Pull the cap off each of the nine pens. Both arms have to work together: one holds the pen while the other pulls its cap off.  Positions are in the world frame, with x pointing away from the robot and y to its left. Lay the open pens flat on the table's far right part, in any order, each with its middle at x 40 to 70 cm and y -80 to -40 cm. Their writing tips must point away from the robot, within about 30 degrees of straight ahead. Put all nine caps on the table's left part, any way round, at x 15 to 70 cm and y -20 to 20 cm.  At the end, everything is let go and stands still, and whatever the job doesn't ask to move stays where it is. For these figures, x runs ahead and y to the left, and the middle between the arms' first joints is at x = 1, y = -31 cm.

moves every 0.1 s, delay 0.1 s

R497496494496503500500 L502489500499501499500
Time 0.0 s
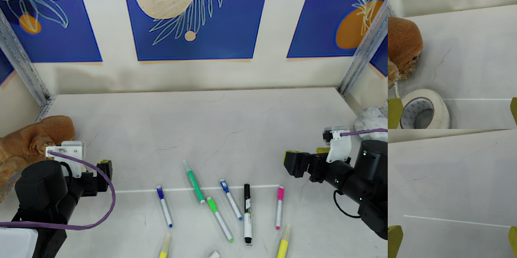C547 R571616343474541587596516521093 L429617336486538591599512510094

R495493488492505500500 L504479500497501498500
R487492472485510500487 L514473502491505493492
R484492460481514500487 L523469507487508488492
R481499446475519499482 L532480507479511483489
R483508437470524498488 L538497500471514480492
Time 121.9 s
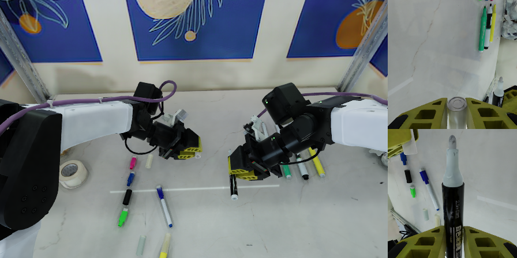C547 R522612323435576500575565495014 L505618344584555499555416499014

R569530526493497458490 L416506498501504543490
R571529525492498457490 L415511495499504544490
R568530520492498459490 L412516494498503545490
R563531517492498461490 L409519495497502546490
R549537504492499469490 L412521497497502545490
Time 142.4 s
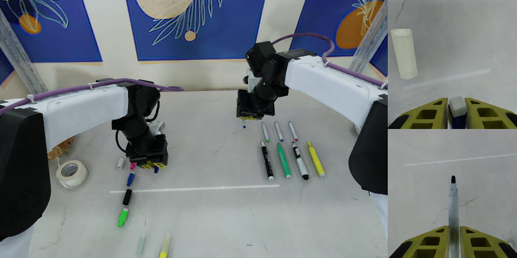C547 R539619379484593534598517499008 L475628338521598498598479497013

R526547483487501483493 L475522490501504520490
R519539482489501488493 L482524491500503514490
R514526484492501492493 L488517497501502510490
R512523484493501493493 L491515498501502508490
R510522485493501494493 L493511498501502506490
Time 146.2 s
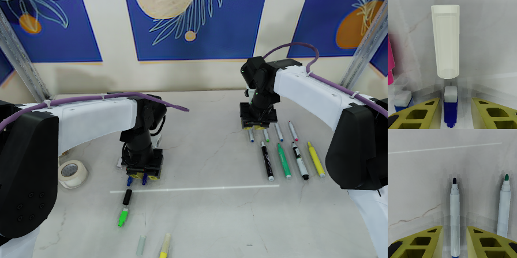C547 R547630377502597524600499496020 L468635334499600497600501492024

R459462437500503500500 L476437509501499475500
R452466430503504500500 L468443507500500470506
R449470439508505501500 L470449506501502467506
R452477446510507502500 L478454505502504465505
R456482448510509502500 L483455504502505464500
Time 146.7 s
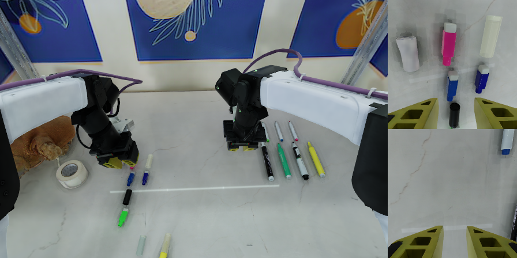C547 R531624348504599516600496499020 L454624338528596493596472499030

R457483448509510502505 L486457504503505465500
R456482447509510503505 L488464503501505467500
R456481446509510503500 L491473499499505471500
R457482444508510503500 L494475497498505474500
R458483443508510503500 L497474496499504478500
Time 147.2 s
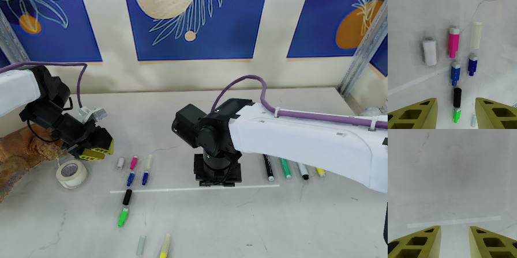C547 R512624321505598518600496495024 L444617341560580495580440498032

R460484441507510502500 L499473497500503481500
R461485440506511502500 L502475496500502487500
R463485439505511501500 L504478496500501491500
R466486442504511500505 L505481496500501493500
R466491446504511499505 L504482498500500495500
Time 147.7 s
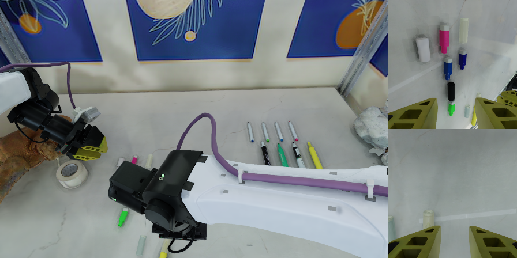C547 R493622296502598522600500492024 L442614340570571493571429496032

R476504454503510496500 L504483499500500495500
R484513461502509494500 L503483499500500496500
R497517478502508493500 L502486499500500496500
R503518493503507495500 L501491498
R507511502503506496500 L500496498
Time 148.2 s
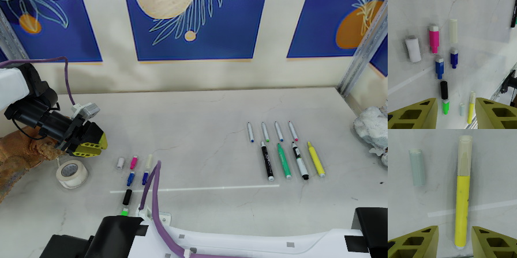C547 R479624275501598522599502486028 L443611340573568493568427495032

R507506504503504496500
R507506505503503496500
R507506505503502496500
R507505505503502496500
R507505504503502496500
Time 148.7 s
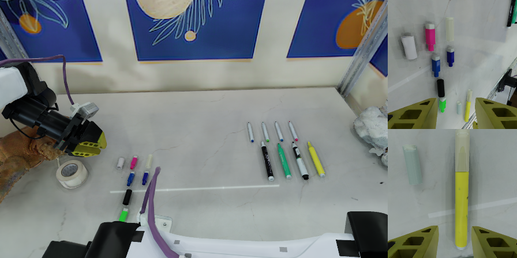C547 R479625274502598522599502483028 L443610340574567493567426496032

R507504504503501496500
R506503502502501497500
R505501501
R505501500
R505501499
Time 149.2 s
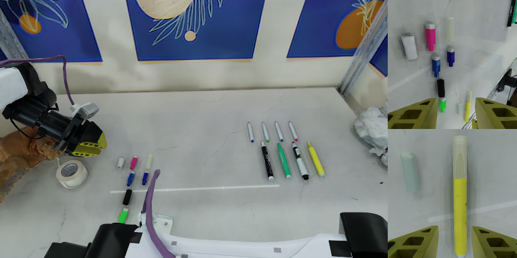C547 R479626276504597525598501482028 L443610340574567492567426496032

R504501499
R503500499
hold
hold
hold
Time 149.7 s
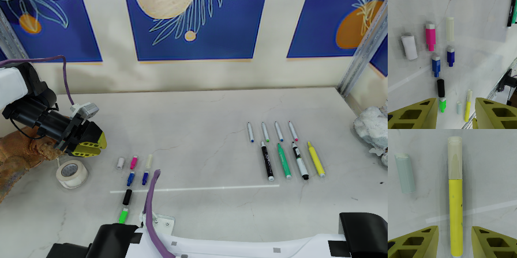C547 R481626276506597525598499481028 L443610340574567492567426496032

hold
R500510500500499500500
R500519501500498500500
R499524501
R492522502500498503500
R488516503501498505500
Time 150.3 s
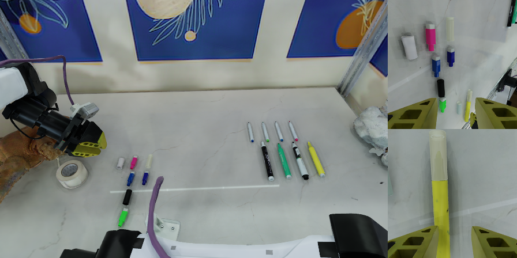C547 R484631275510596524598494482028 L443610340574567492567426496032

R488513503501498505500
R490512503500498504500
R493510502500498503500
R491506502500498504500
R490503502500498504500
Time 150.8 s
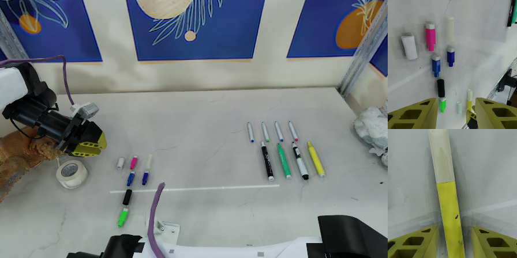C547 R484634275510596525598495482028 L443610340574567492567426496032

R489501503500498505500
R489501503500498505500
R490501502500499504500
R494501501
R497501500
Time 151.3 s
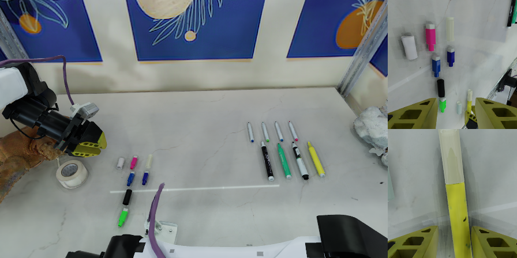C547 R482635276507597525599498483028 L443610340574567492567426496032

R498501500
hold
hold
hold
hold
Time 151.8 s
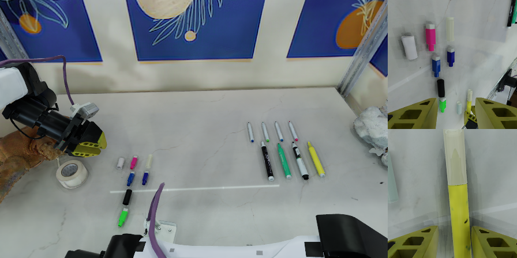C547 R481635276505597525599499483028 L443610340574567492567426496032

R500499499500500500471
R500498499500500500471
R500498499500500500487
R500498499500500500487
R500487499500500500487
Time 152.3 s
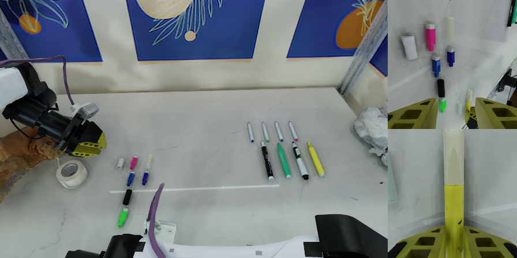C547 R481635276506597525599499483014 L443610340574567492567426496032

R500476499
R507460509500499505490
R516447519501499510490
R533447538503498520490 L512499500500500499505
R540448555505497531490 L524498499499500496505
R538457565507496539490 L545497498499500493500
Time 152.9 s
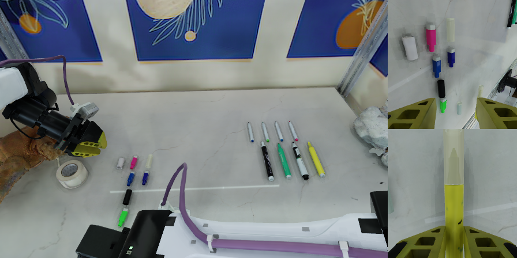C547 R491627282501597524598504482014 L443610340574567493567426496035

R526463569510493543490 L564494496498500489500
R515467566512491544490 L582487496499500485500
R510466562513489544490 L588477499502498483500
R504463556514488541490 L588470502504497482505
R500460550515488538490 L587467504505496481505
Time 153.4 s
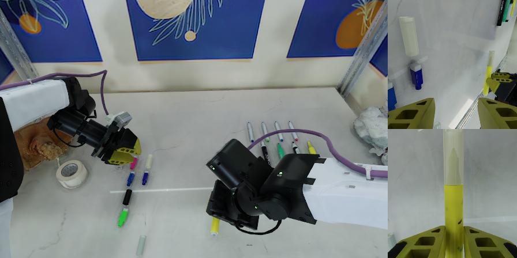C547 R513624305469592525590537477014 L464615338579560486561420500036

R493459538515487532490 L584469506504496481500
R491460529515488528490 L583472505503496481500
R486462517513489521490 L576477505504496483500
R485467509512491515490 L570480504505497485500
R485470505511493511490 L561482504506498488500
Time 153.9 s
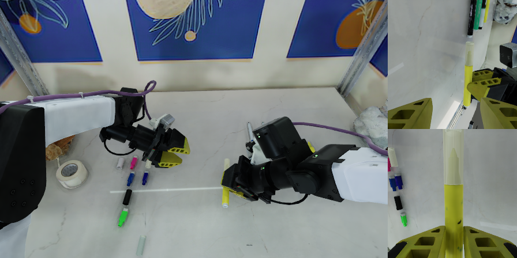C547 R518621320442577527576563483014 L498615337588547488548412505041

R488473505510495509490 L554482504507498490500
R489475505509497508490 L545484503507499491500
R490475505509497508490 L538490501506499493500
R492477505508498507490 L530493501505499495500
R494481504507498505490 L524497501504499497500
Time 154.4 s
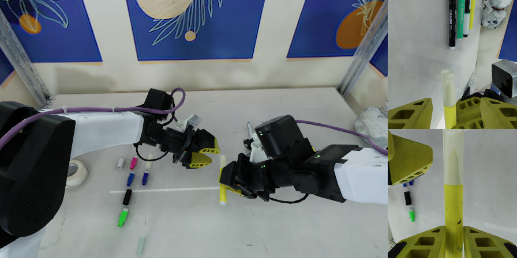C547 R516617320437573528573568489014 L516614338591540491541409503041

R496490503504499503490 L515500500503499498500
R498498501 L510502499503500499500
R500502500 L507503499
R501503499 L506503498
R501503499 L506502497
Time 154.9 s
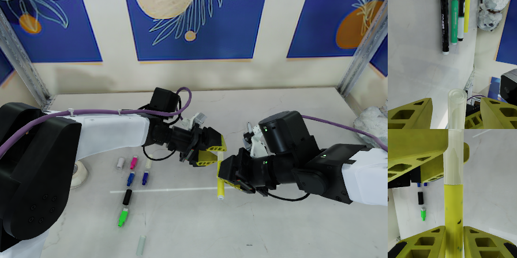C547 R515613321434568531570571493014 L519613339592539492540408502041

R501503500 L506501497503501499500
L505501497
L504501497
hold
hold
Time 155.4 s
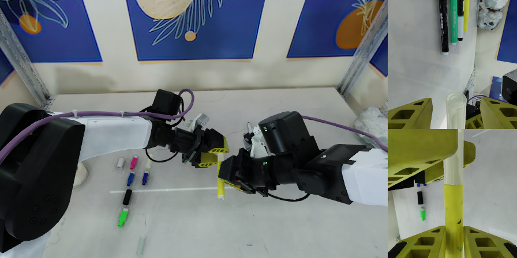C547 R515613321434568531570571493014 L520614338592539492539408500041

hold
hold
R500502499 L499500500500500500460
L499500501500499500460
L499500501500499500482
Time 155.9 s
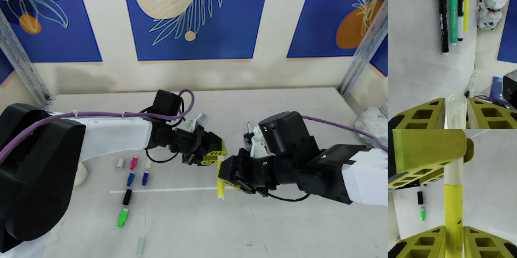C547 R515613321434568531570571493014 L521614338592539492539408500016

L499499501500499500488
R497503494497498500490 L497499507502498501488
R494504488495495501490 L494499512504496502488
R492506482493493502490 L492499518506495503490
R489507476491491503490 L491499523508493504490
R489507477491491503490 L493499521508494504490
R490507477491491503490 L493498520507494503490
R490507477492491503490 L493498520507495503490
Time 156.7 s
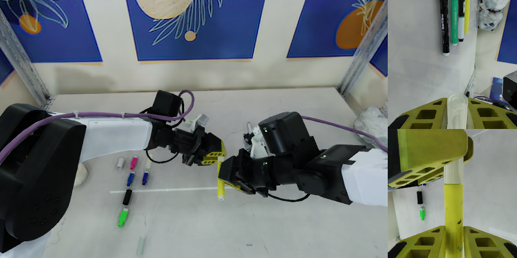C547 R515614321434568530570571493014 L521615338592539493539408500013

R490507477492491503490 L493498520507495503490
R490507477492491503490 L493498520507495503490
R490507477492491503490 L493498520507495503490
R490506478492491503490 L494497520507495503490
R491505479493492503490 L495496519507495502490
R492504481494493502490 L496495517507496500490
R501502498 L503497499
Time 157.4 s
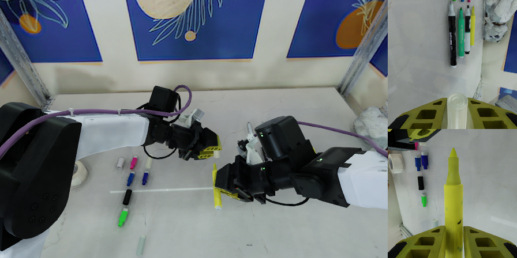C547 R511615314429568518568573494014 L517615346590544503544410497013

R507500512502504498490 L508500486497505498490
R507500515503505497490 L509500483496506498490
R506499514503505498490 L508501484495505498490
R505498513504505498490 L506501485495505498490
R503496511504504498490 L503501489495503498490
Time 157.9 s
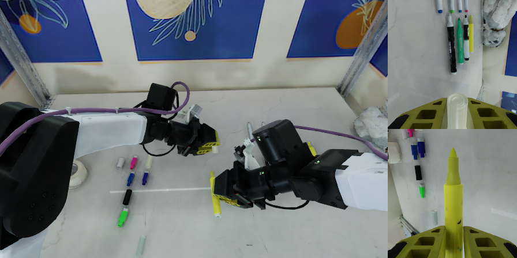C547 R511616312428568515568573493014 L517614347590544505544410494013

R502496509503503499490 L500502492496502499490
R500495507503502500490 L498504495496501500490
R499494506 L498505496497500501490
R498494505 L498505497497499501490
R498494504 L498504499
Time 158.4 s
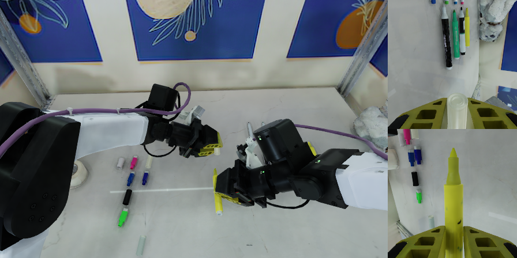C547 R512617314431570518570571493014 L518613345591542501542409495013

R498495502 L498504499
R498496501 L499502500
R499497501
R499497501
R499497501 L500499502
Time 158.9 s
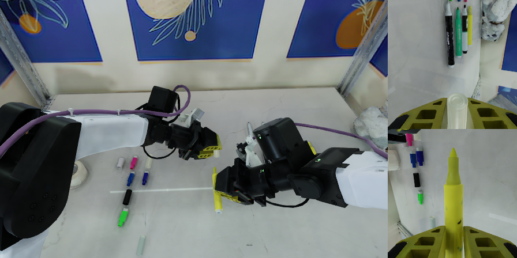C547 R512616314430569518569572493014 L518615344591542500542409497013

R499497501 L499499502
R499497501 L500499502
R499497501 L500499502
R499497501 L500499502
R499498501 L500499502
R499498500 L500499502
L500499502
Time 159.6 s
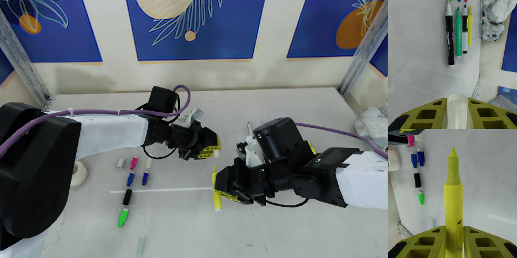C547 R512616314430569519569572494014 L518615344591542500542409497013

L500499502
hold
R514500501500500495490 L483499501501500506490
R529500503500500491490 L467500500501500511490
R543504515501500481490 L451502493501501521490
R550509522500499472490 L439498489503501529490
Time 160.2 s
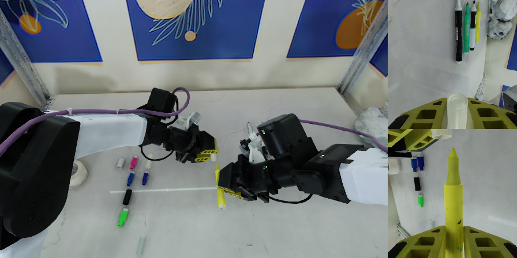C547 R514615316431569520570571493014 L516617342589546499546411499013

R549516530499497464490 L437494481505503535490
R549530531496497459490 L440490472505504538490
R551545527492498455490 L443491468505505539490
R555549524490499453490 L442495468504505541490
R553548521490499455490 L440501466502504542490
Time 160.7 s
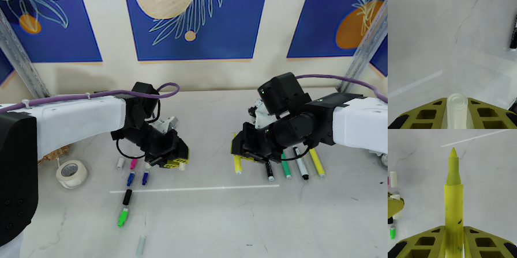C547 R527612338459586530590544497014 L493621337561579500579439498013

R551547520491499458490 L439506462500504543490
R543552507491499466490 L443511460499504542490
R536557496490498472490 L445513462499504540490
R527552487490498480490 L455519471500503533490
R520545486491498485490 L463522479500502526490
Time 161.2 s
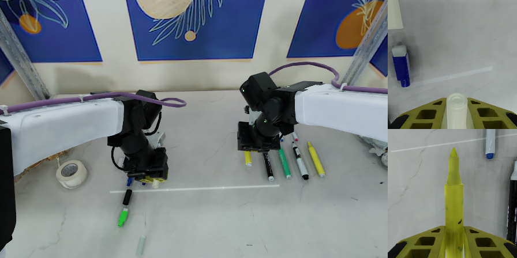C547 R538624350491595531599511496014 L476628326519598499598481495013

R516537486492499489490 L475519487501502518490
R514534485493499490490 L485515496503501511490
R513533484492499491490 L492510500503501507490
R512532483492499491490 L495507501502501505490
R512530483491499492490 L496505499501501504490
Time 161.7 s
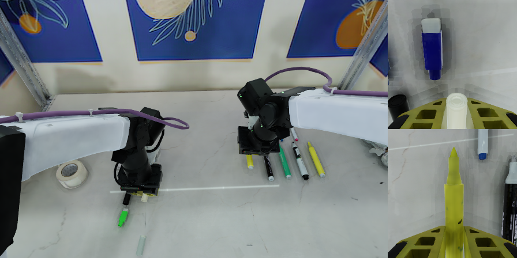C547 R539627351495595531600507496014 L469635322503600499600497493013

R512529483491498492490 L496505497500500504490
R512529482491498492490 L496504495499500504490
R512529482491498492490 L496504494498500504490
R511526483492499493490 L495504494498500504490
R507517488494499495490 L495503494498500504490
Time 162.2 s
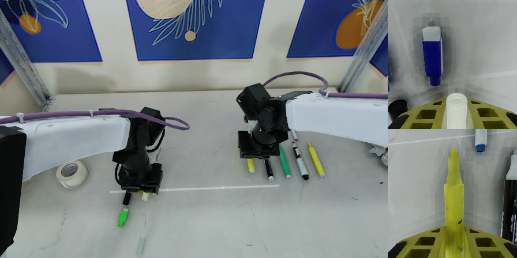C547 R541632349498596527600503497014 L469635323503600501600498493013

R504506493497500497490 L496503494498500503490
R502500496 L496502495498500503490
R502499496 L497502495
R501499497 L497501496
R501499498 L498501496
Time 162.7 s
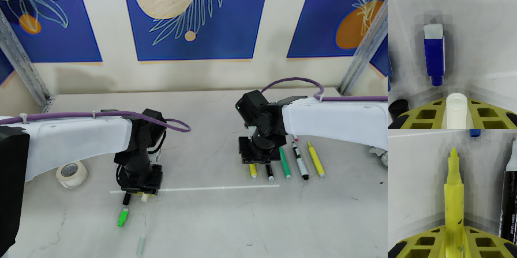C547 R542635347501597525600500497014 L469636323500600501600500493013

R500499498 L498501496
R500499498 L498501496
L498500496
L498501496
L498500496
L498500496
L498500496
L498500496
L498500496
R501499499500500500514 L498500496498500500515
R501499499500500500512 L498500496498500500515
R500499499500500500510 L498500496498500500512
R499498502 L502501497
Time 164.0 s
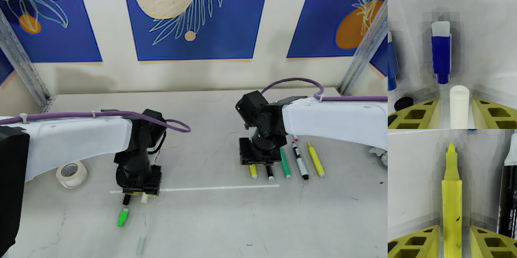C547 R543635346502597524600499497025 L468636323498600500600502493026

R499498502 L502501497
R499498502 L502501497
R499486502 L502490498
R499474502 L502479498
R504451502 L499459498501500499500
R507429505504499501500 L498439504506500498500
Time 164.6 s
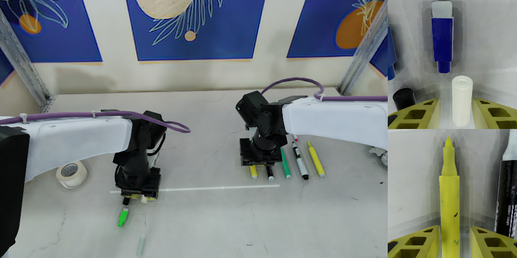C547 R543635346503597522600498497025 L467636320497600497600503493027

R521413508511498502513 L489422506515498496512
R536409508514497502513 L479410503523496495512
R550418504515497501518 L470413498527495496517
R554429503514496500511 L459426493528494498511
R545444502512494499513 L459445494524494501513
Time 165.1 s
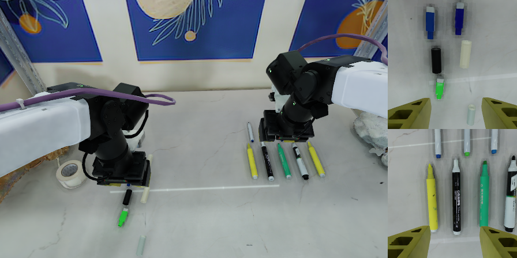C547 R555606346502595532600500496046 L462611316502599510600499497046

R537455500510493499508 L464454497523495502508
R525467500508492500508 L473461504521497502508
R517472501507493501500 L478465506519498501500
R507479502506494502500 L485472510516499501500
R499484503505494502500 L490478511513500501500
